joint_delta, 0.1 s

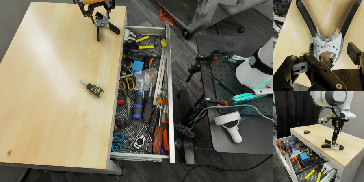R joints -8 31 -5 -91 3 123 48, 677 -137 43, 0 0 -100, 88 48 -1, 59. Camera 483 448 559, 3 -45 -89, -100 -8 1

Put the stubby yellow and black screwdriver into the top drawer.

R528455512466488489492496
